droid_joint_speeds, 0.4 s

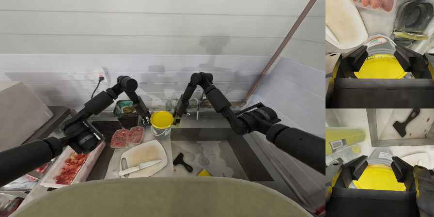R joints -22 96 67 -41 30 98 117, 623 -104 376, 8 22 -97, -100 7 -6, 54. L joints -149 -105 132 -54 -39 90 -140, 623 73 371, 8 -32 -94, 100 7 6, 59. Torso joints 278. Base. Camera 116 0 937, 75 -3 -66, -2 -100 1

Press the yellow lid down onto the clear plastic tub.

[0.06, -0.10, 0.19, 0.07, 0.18, 0.08, -0.15, 0.31, -0.21, 0.07, 0.02, 0.20, -0.32, 0.00, 0.07, 0.26, 0.000, 0.000, 0.000, 0.000]
